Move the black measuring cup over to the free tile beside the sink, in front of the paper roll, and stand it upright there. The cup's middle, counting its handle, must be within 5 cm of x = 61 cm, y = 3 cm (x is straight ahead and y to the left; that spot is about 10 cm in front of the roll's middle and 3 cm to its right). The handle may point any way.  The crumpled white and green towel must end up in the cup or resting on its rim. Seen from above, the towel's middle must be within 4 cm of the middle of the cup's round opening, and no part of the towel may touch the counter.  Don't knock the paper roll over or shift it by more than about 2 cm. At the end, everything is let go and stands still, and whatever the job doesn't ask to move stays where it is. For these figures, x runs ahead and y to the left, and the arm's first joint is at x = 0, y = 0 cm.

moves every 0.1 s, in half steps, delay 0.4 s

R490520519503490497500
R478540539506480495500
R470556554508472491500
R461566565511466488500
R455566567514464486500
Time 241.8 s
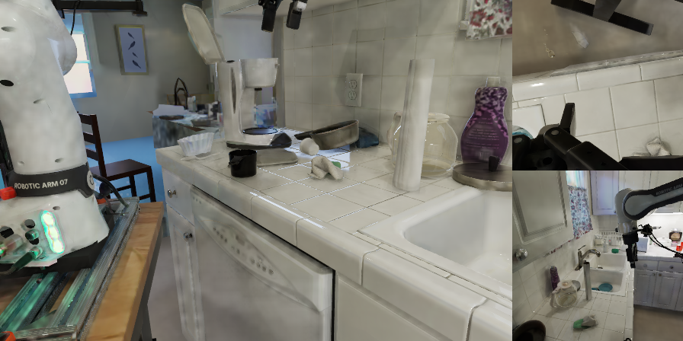C516 R508487415478597493458497590088e406405396

R451562563514466486500
R450560561514466486500
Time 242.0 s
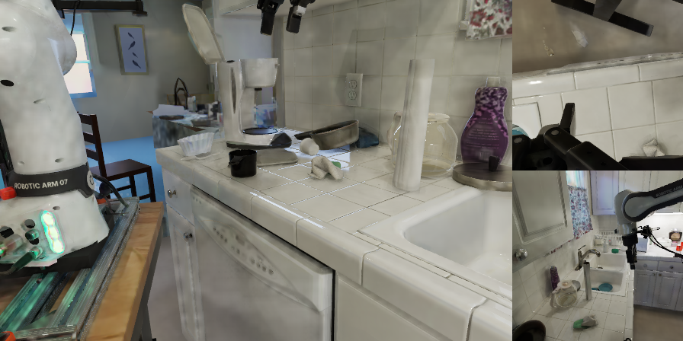C516 R507489417479597493454496588088e406405396

R450562561515464484500
R454560560517466486500
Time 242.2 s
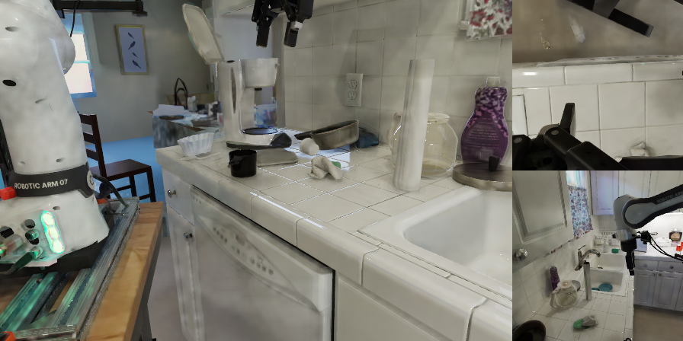C516 R506495422481598493446496584088e404405396

R452562561515464487500
R452562561515464487500
